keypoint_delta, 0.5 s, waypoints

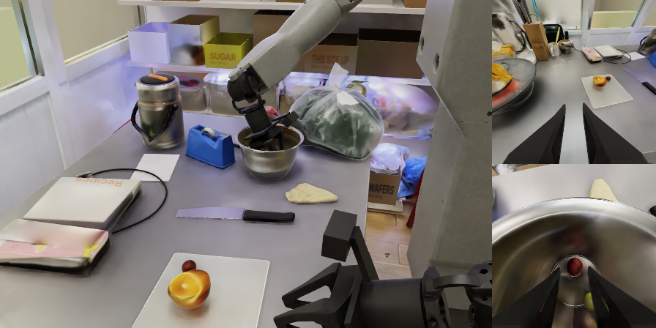R 79 536 1009, 43 87 -24, -49 0 -87, 44. L 45 364 330, -84 41 36, 40 0 92, 27. Camera 580, 0 48 88, 100 1 0

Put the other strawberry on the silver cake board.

R501521497498500495504500507 L500500501501500502498499493
